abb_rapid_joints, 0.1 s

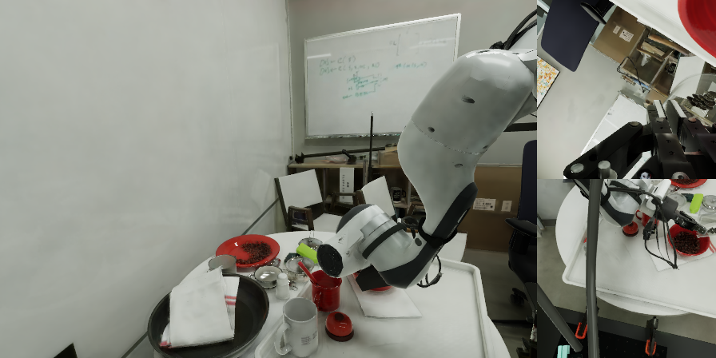R joints 31 52 -31 -109 -52 113 114, 523 -214 156, -19 -95 -24, 85 -3 -53, 6. Camera 408 580 546, 55 -80 -24, -83 -55 -6
MoveAbsJ [30.9,51.8,-31.1,-108.5,-51.7,113.0,114.0], vmax, fine, tool0;
g_MoveTo 6.3;

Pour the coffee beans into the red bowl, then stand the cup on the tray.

MoveAbsJ [31.9,57.4,-30.7,-104.1,-50.9,108.4,115.6], vmax, fine, tool0;
g_MoveTo 0.0;
